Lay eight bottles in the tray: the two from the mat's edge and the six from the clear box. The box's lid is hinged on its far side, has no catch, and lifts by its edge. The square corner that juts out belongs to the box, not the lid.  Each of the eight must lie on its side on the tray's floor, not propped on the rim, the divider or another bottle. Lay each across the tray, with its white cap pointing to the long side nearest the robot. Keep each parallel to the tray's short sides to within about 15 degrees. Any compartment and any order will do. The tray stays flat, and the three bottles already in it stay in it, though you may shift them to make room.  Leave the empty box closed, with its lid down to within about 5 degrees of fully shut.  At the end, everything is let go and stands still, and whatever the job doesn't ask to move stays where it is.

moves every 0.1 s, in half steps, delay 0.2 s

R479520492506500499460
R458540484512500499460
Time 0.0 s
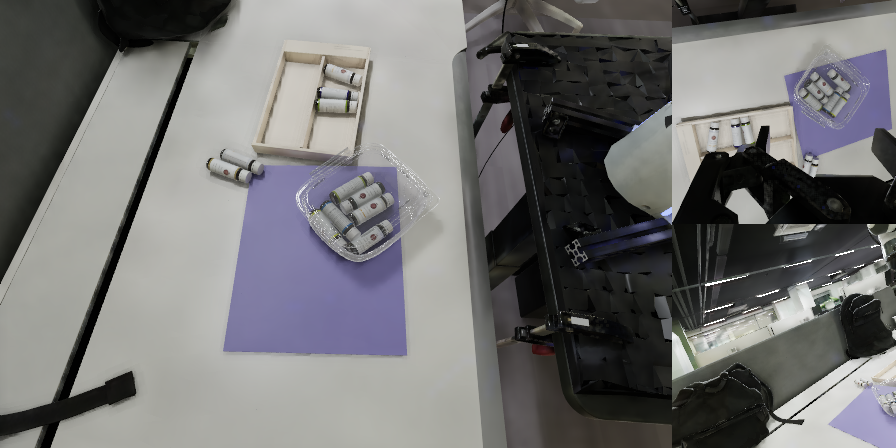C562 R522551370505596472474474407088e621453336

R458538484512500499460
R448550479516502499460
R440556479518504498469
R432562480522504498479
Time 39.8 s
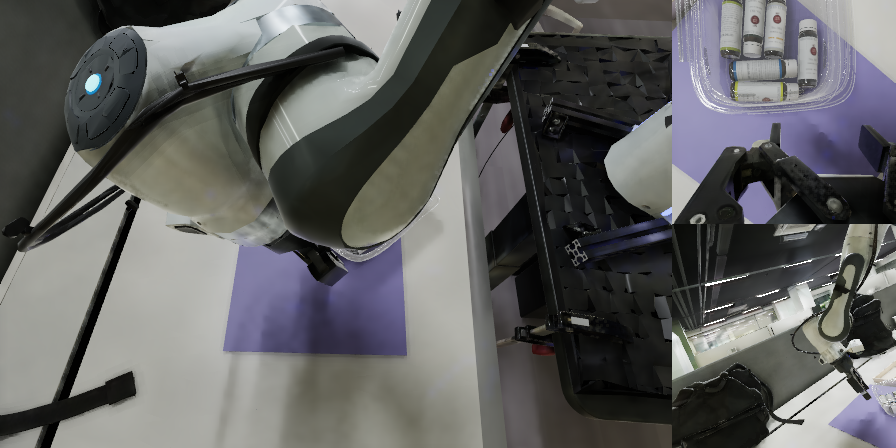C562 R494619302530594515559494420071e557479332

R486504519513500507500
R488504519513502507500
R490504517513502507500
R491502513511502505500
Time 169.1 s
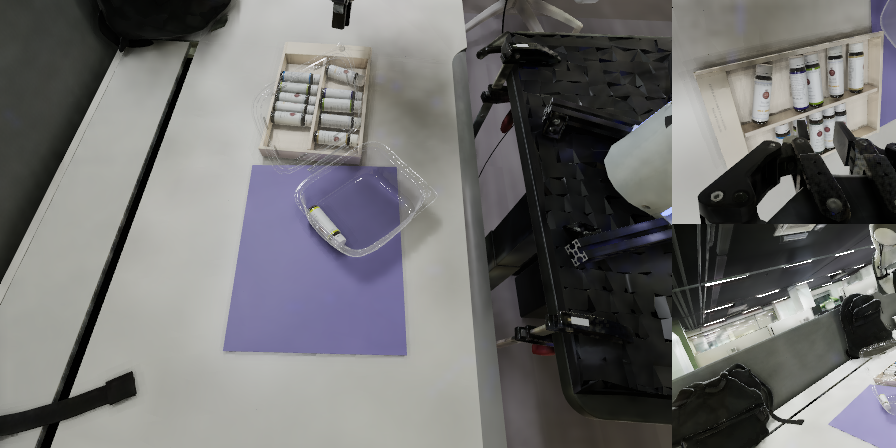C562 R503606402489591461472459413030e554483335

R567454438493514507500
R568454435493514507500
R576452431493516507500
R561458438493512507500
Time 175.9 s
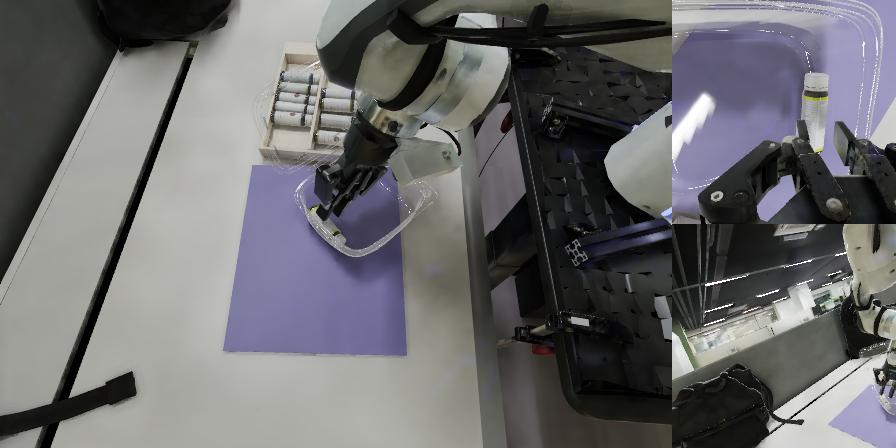C562 R495632322458585467433447448030e571490280

R492520497
R492520497
R494516497
R496510498
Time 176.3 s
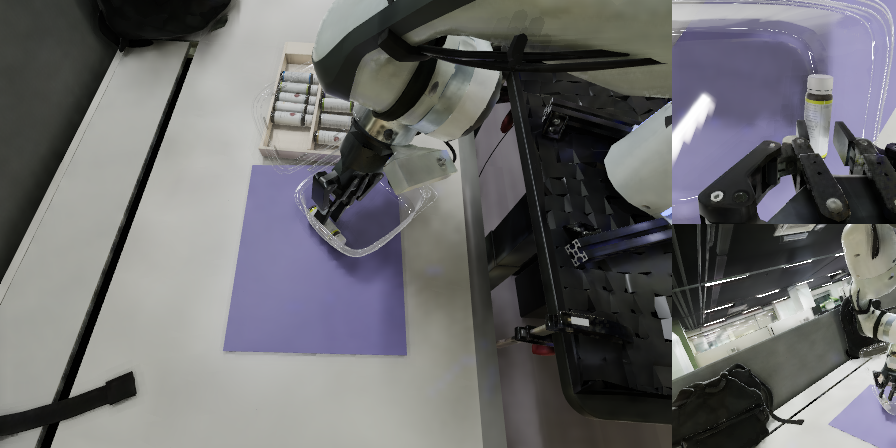C562 R494634322458585467433447448030e570492279

R498504498
R498502498
hold
hold
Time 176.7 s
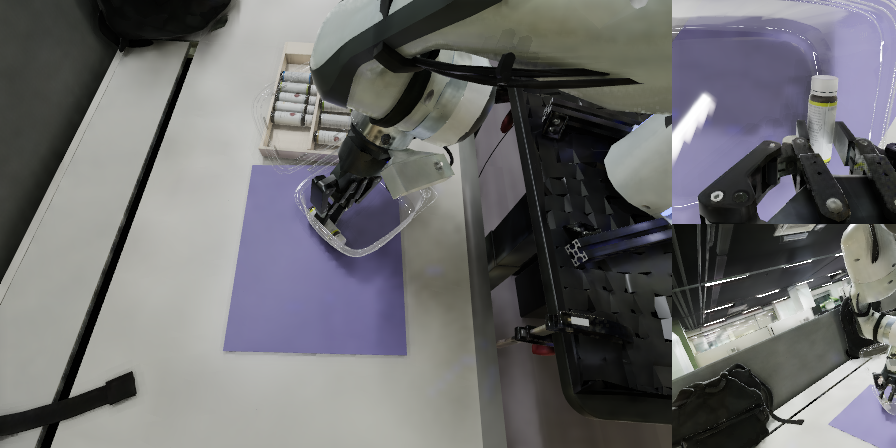C562 R494636321458585467433447447030e569494279

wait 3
R500500502500502498471
R500500502500502498471
R500500502500502498475
R502500502502502498478
R502500502502502498478
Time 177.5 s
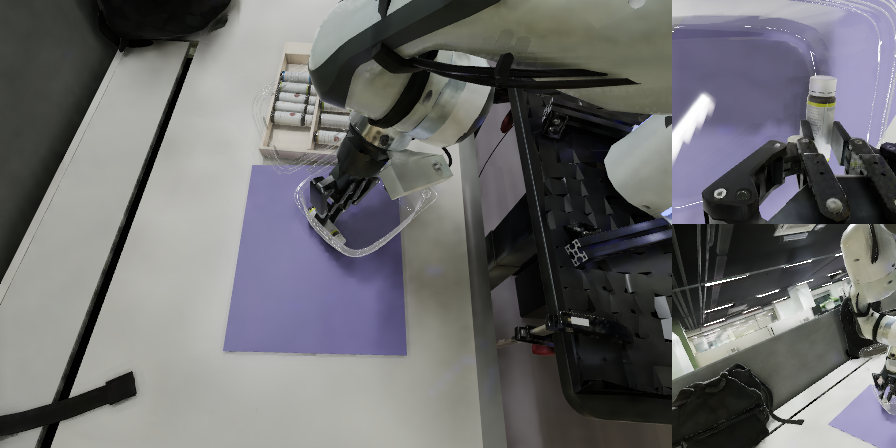C562 R493636321458585467433447448023e569494279

R502500502502502498478
hold
hold
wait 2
R510476503
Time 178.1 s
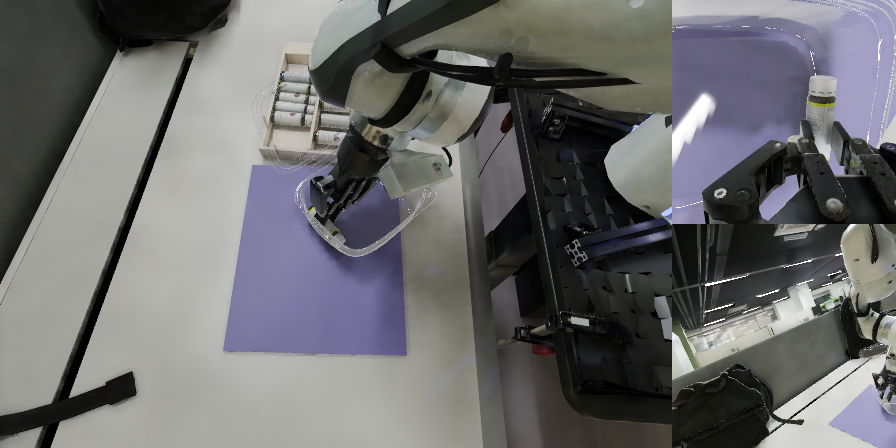C562 R493636322458585468433447448023e569494279

R517452508
R521408510503492494490
R521368506505488489490
R538348521510482483490
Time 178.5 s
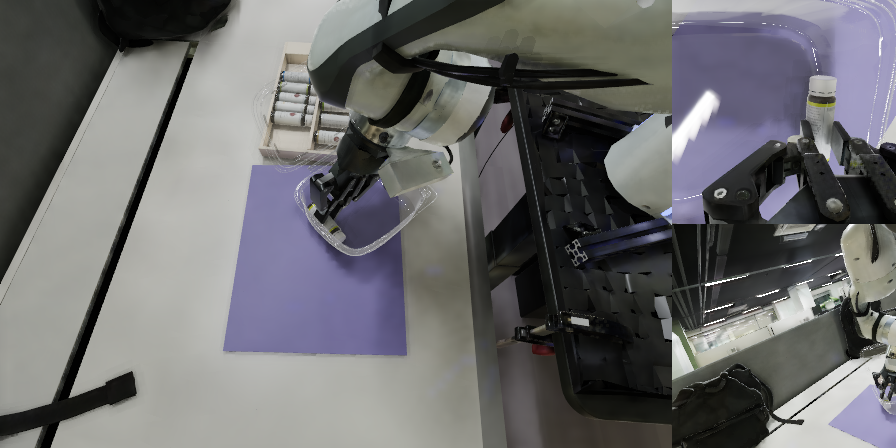C562 R494633324460587471432450446023e572490280

R559346533512478479490e602344601
R580382543508480479490e588364602
R591418546505482484490
R595448545501484484490
